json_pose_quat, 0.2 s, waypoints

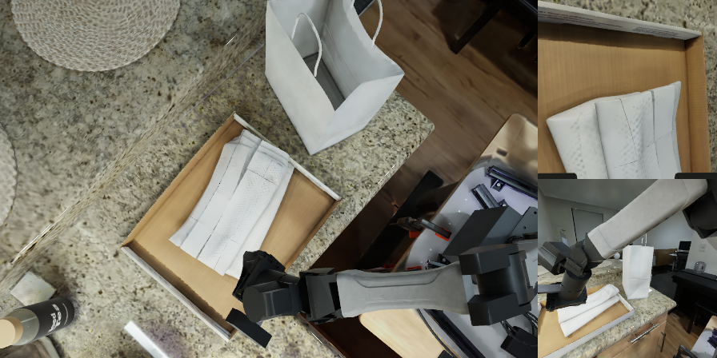R 427 359 131, 56 30 -77, 82 -6 57, 16. Camera 422 309 1066, 8 -11 -99, -78 -63 0
{"arm": {"position": [0.427, 0.359, 0.131], "rotation": [0.103, 0.654, 0.677, 0.320], "gripper": 0.016}}

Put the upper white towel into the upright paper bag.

{"arm": {"position": [0.428, 0.369, 0.129], "rotation": [0.119, 0.614, 0.718, 0.304], "gripper": 0.018}}
